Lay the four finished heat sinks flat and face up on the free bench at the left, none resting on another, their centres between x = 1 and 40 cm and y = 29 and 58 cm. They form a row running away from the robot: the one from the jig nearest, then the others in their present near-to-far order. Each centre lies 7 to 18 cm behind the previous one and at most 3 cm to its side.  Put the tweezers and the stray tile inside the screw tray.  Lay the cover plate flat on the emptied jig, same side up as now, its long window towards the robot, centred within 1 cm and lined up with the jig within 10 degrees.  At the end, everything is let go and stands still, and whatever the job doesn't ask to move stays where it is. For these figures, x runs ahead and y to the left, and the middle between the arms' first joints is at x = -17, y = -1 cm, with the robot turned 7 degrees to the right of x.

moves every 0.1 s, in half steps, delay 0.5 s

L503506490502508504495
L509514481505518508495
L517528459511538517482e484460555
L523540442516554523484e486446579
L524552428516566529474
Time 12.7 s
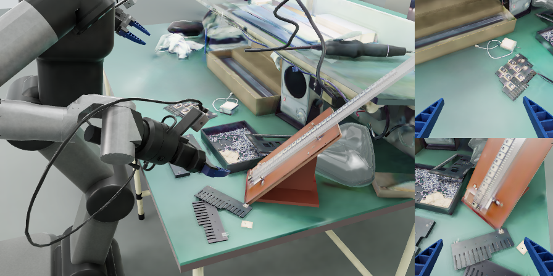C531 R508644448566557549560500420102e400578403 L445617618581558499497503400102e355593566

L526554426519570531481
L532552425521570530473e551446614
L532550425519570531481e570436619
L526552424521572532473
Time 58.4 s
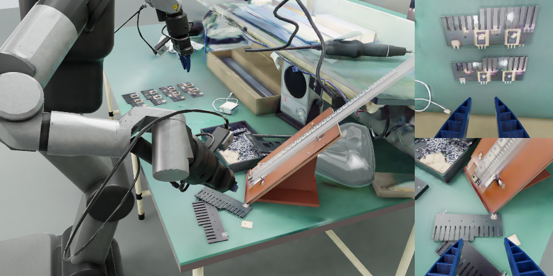C531 R516656437535575555585500447046e430577389 L482654635516598508455500589030e412559618

R508502497
hold
hold
hold
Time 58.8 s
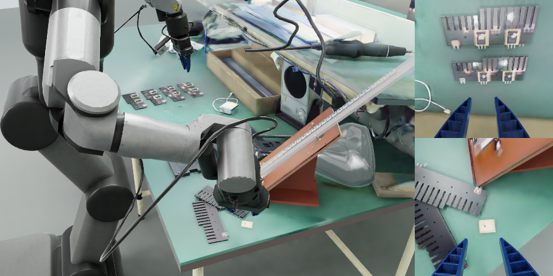C531 R526667427512587547597500475040e456577390 L482654635516598508455500589030e412559618

R500512506
R501524510
R504544522
R506558530
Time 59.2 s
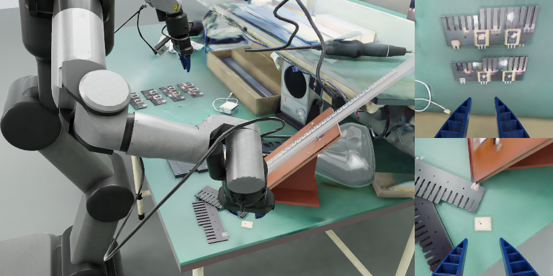C531 R527667426511588546597500477040e460578391 L482654635516598508455500589030e412559618

R504544528
R503524516
R502512506
R500510506
R502508504
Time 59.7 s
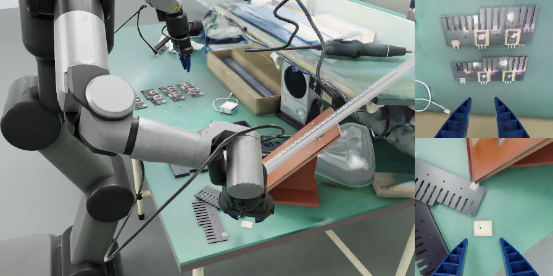C531 R528674429511588546597500477040e461581394 L482654635516598508455500589030e412559618

R502506504
R498506502
R496506502
R496506502498502500486
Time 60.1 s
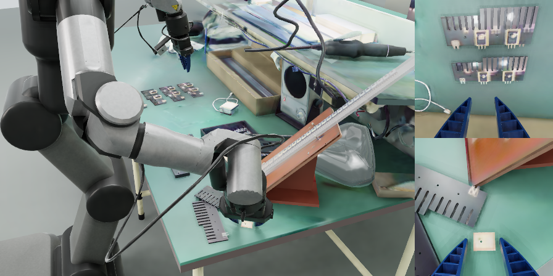C531 R528679432510588546597500477040e463584397 L482654635516598508455500589030e412559618

R496506500498502500486
R496506500500498500465
R498504496500498500472
R498504496498500502474
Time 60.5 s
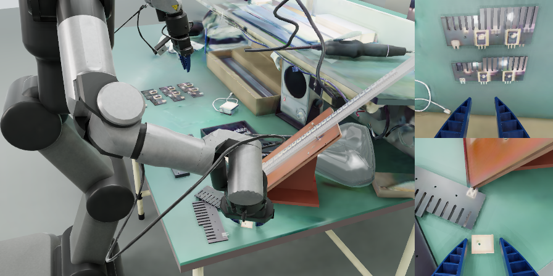C531 R529679432511588546597500477040e463585398 L482654635516598508455500589030e412559618

R498504496498502502474
R498504496498500500474
R496504496
R496504496
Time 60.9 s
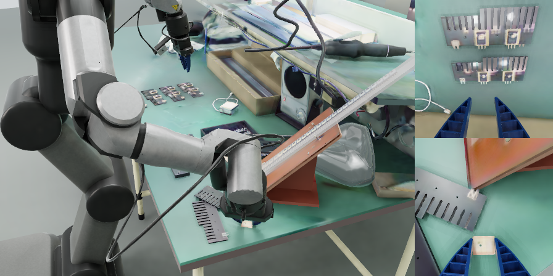C531 R529679433511588546597500477027e463585398 L482654635516598508455500589030e412559618

R496504496
R496504498
R496504498
R496504498
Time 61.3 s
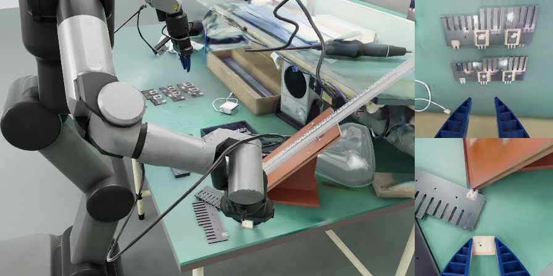C531 R529679433511588546597500477026e463585398 L482654635516598508455500589030e412559618

R496504498
R496504498
R496504498
R496504498
R496504498
R496504498
R496504498
R496496498
R496488498
R498458498
R504434502
R500430546502506498490
R491438593502510498490
R482462626502510498490
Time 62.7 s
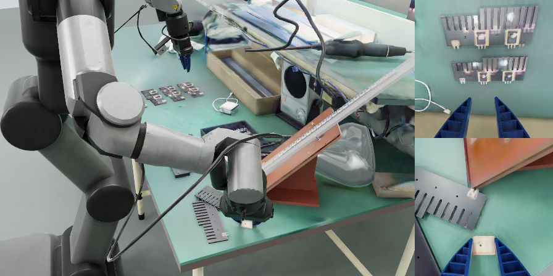C531 R528679432510589545597500477026e463584397 L482654635516598508455500589030e412559618

R481484636502512498490
R478494648504514498490
R480492650504514498490
R478492650504512500490
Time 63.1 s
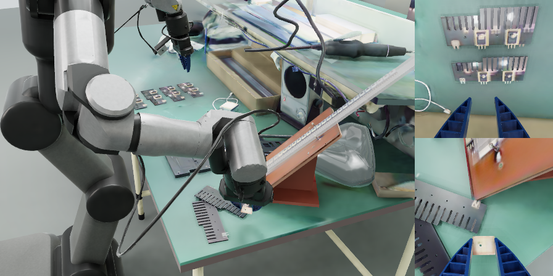C531 R528666440513589545596501471026e460581394 L482654635516598508455500589030e412559618

R480490650504512500490
R480490650504512500490
R480490650504514500490
R480492648504514500490
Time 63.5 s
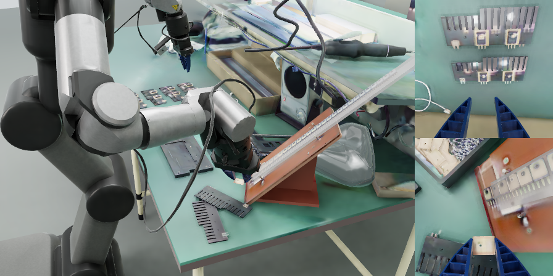C531 R525666463518589541592500460026e460586398 L482654635516598508455500589030e412559618

R478494648504514500490
R479512636504514500490
R478530628504512500490e518512597
R486546573e522498548
